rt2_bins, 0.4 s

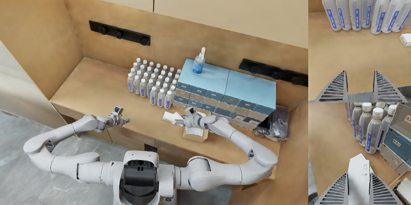R 491 -218 137, 47 44 -76, 67 -74 -1, 52. L 484 177 113, 56 -25 -79, -41 -91 0, 66. Camera -166 -39 1351, 54 1 -84, 6 -100 3

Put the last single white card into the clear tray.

0 125 118 127 128 128 151 148 128 128 128 128 128 128 112
